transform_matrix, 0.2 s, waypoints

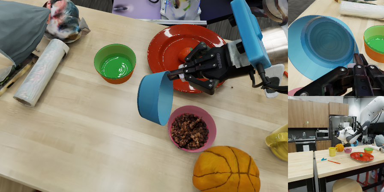R 522 -101 138, 2 -91 -41, -100 0 -4, 2. Camera 779 -169 540, -45 0 -89, 0 100 0
matrix: -0.040 -0.999 0.020 0.522 -0.414 -0.002 -0.910 -0.101 0.910 -0.045 -0.413 0.138; gripper: 0.002

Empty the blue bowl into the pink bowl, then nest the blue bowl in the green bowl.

matrix: -0.203 -0.979 0.014 0.489 -0.572 0.107 -0.813 -0.122 0.795 -0.173 -0.582 0.136; gripper: 0.000
